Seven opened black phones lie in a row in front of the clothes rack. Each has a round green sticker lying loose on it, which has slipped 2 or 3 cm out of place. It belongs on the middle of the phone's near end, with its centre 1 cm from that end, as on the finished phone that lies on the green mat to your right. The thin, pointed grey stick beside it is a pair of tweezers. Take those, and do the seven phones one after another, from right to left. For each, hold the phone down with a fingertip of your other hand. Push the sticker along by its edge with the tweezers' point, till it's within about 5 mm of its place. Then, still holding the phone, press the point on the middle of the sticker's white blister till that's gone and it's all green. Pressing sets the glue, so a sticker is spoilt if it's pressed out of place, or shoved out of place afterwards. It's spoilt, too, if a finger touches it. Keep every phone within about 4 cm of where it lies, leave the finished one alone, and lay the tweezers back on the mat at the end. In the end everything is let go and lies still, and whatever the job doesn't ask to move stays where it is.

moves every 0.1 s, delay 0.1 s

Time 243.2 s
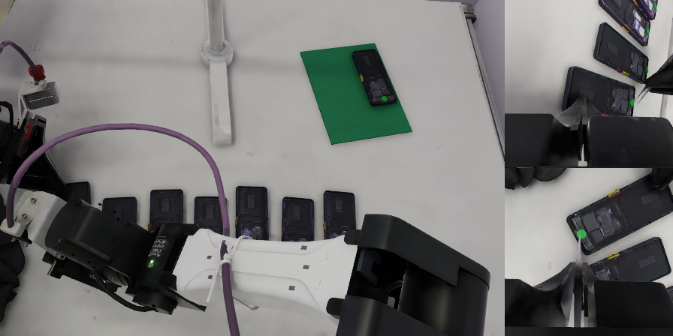C563 R458671296438573527532493594008 L446674325588546487524434429000

R501504501
R501504501
R501504501
R501504501
R501504501
R502504501
R502504500
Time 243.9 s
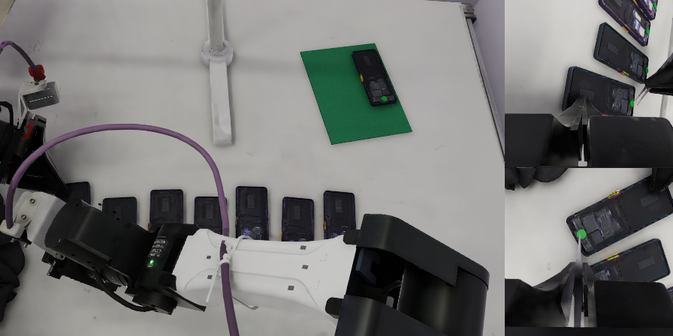C563 R458671297437573527531492595008 L446674325588546487524434429000

R502503500
R503504500
R503503500
R503503500
R503503500
R499489501501500502493
R495477501502500506493
R493470502503500508493
R493470502503500508493 L500492502503500501500
R494471502502500508493 L499487504505500501500
R494471502502500507493 L499482506507500501500
R493471502502500508493 L499482506507500501500
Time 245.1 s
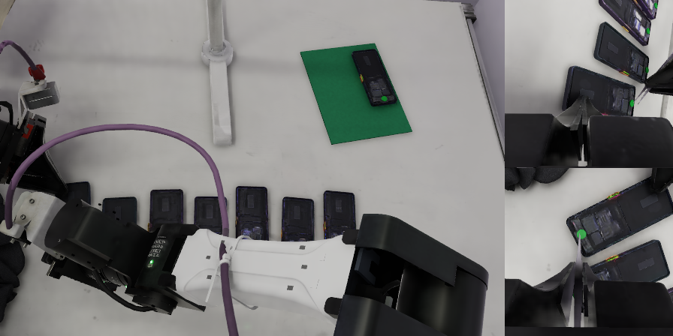C563 R457671297437573527531492595008 L446674325587547487525435428000

R493471502502500508493 L501480506507499500500
R494471502502500507493 L503477505506499498500
R494472502502500507493 L504474504506498497500
R495478501502500506493 L505471502505498496500
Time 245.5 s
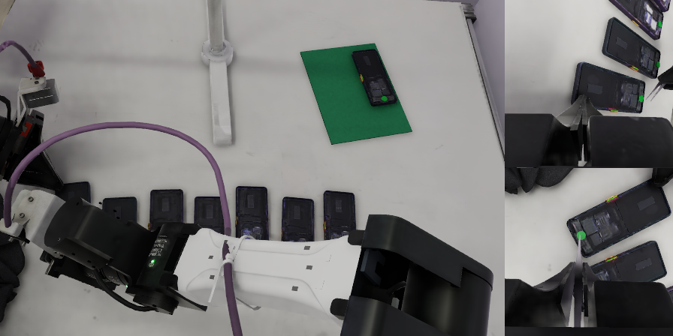C563 R457668297435571527531492595008 L444674327584553489527442423000

R496488501501500504493 L507469501504497495500
R498498500 L508468500503497494500
R499503500 L509471498501497493500
R499504500 L509474496499497493500
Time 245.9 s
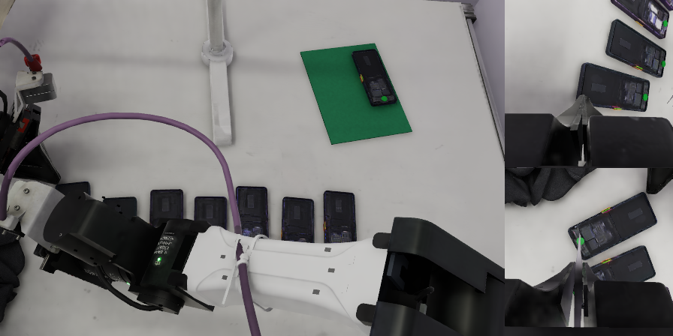C563 R456663297432568528531492595008 L443672329583555492527448419000

R499504500 L509476495498497493500
R500504500 L509476495498497493500
R500505500 L509476495498497493500
R501505499 L509476495498497492500
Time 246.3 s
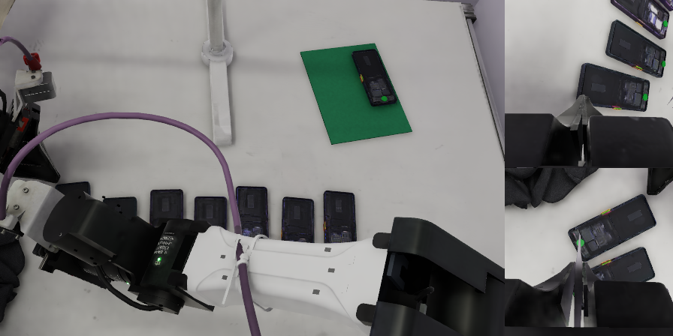C563 R456662297432567529532492595008 L443672329583556493528448419000

R501505499 L509477495498497492500
R501506499 L509482495497498492500
R501506499 L509488496496498493500
R501505499 L506494498497498495500
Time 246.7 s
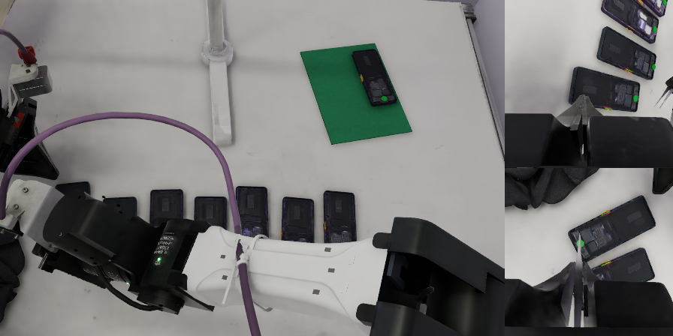C563 R455662297431567529532492595008 L444667328584553493527448419000

R501505499 L504497500498499497500
R501505499 L502499501
R501504499
R501503499 L500502502
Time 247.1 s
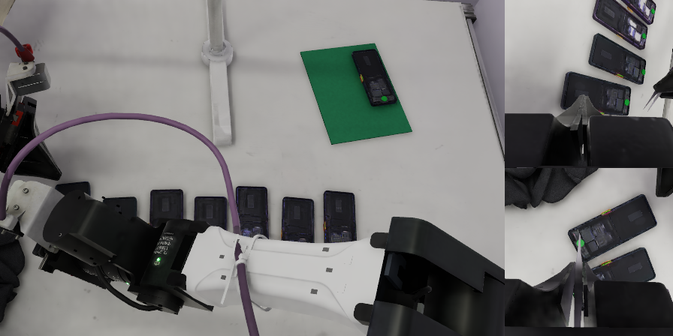C563 R456663297432567529532492595008 L446665327586550493526445421000

L499502502
L499502502
L499502502
L499502502
L499502502
L499502502
L499502502
R502495501500501500493 L498495502
R505490503501503501493 L497488502
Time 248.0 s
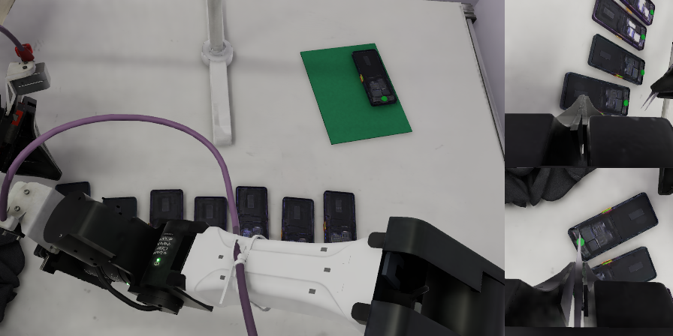C563 R456664297432568528531492595008 L446665327586550494526445421000

R516481512502507502493 L495478499
R528472521503511503493 L493471494
R535465530504513505493 L490470490
R536460537505514507493 L488470489
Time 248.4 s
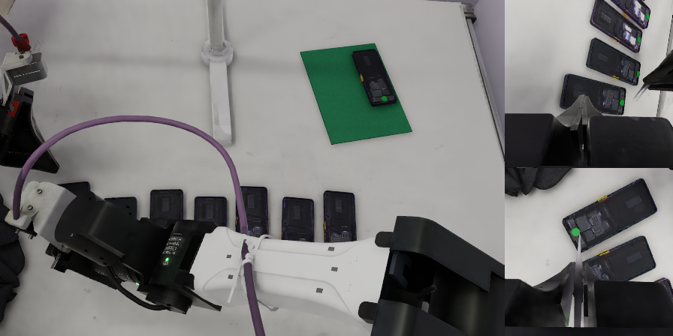C563 R461664299434569531535492593008 L445661328587549493526444422000

R535463538505513507493 L487470489
R526474528504510505493 L490476490503502501500
R526479527504509505493 L489478489503502502500
R526480527505508505493 L487479488503502502500
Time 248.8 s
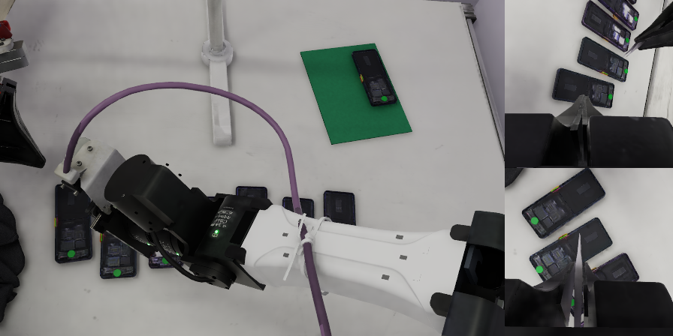C563 R471657309436566540546491588008 L442655327587548494526442423000

R532478532505509506493 L485477488504502502500
R524475528505508506493 L487480489504503502500
R522474528506507507493 L488481489504503503500
R522476528506506507493 L489483488503504503500
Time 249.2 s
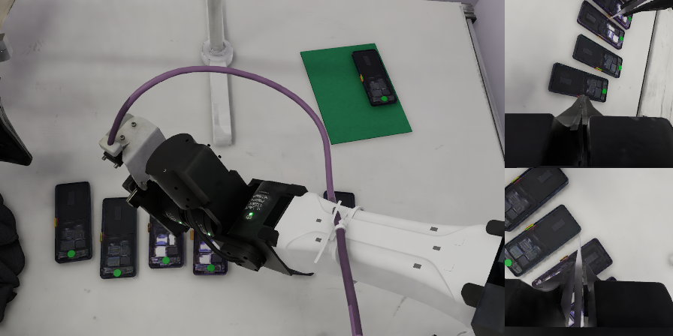C563 R481656317439564547555491583008 L439650326588547495527442423000

R529480531506506506493 L488484488503503503500
R523481527506505505493 L489485489503503503500
R522480526506505506493 L492488490503503503520
R521479526507504506493 L495491491503503503520
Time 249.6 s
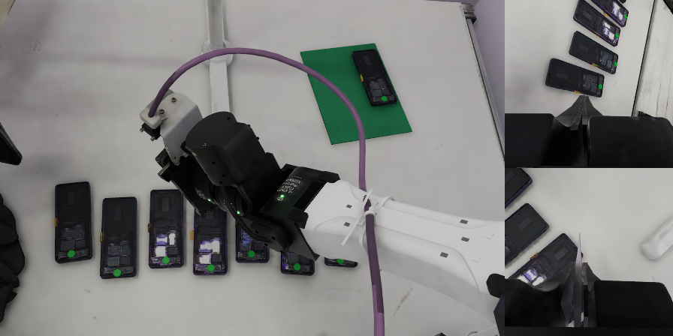C563 R490655326442562553562491578008 L437648324588547495527442423001

R528480530507505506493 L496493492504503503518
R523480527507505505493 L496493493504503503500
R522480527507504505493 L496494494503503503520
R521481527507504506493 L498497495501502502520
